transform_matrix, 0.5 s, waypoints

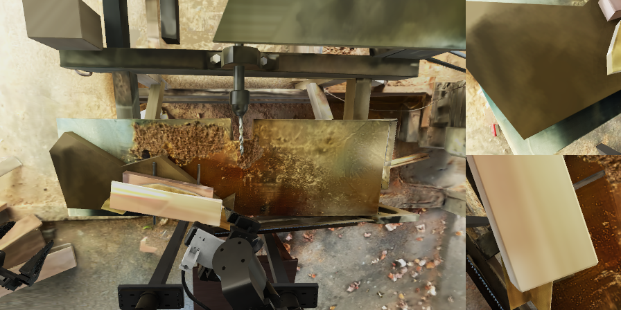R 337 -14 199, 13 38 -92, 87 -48 -8, 94. L 318 410 189, 50 -30 -81, -50 -87 1, 93. Camera 579 -41 637, -17 -1 -99, 0 -100 1
right matrix: 0.470 0.873 0.127 0.337 0.789 -0.481 0.382 -0.014 0.394 -0.079 -0.916 0.199; gripper: 0.094
left matrix: 0.704 -0.500 0.505 0.318 -0.402 -0.866 -0.297 0.410 0.585 0.006 -0.811 0.189; gripper: 0.093

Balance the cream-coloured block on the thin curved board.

right matrix: 0.578 0.768 0.275 0.322 0.649 -0.638 0.414 -0.050 0.494 -0.061 -0.867 0.232
left matrix: 0.703 -0.500 0.505 0.318 -0.403 -0.866 -0.296 0.410 0.586 0.005 -0.810 0.189; gripper: 0.094
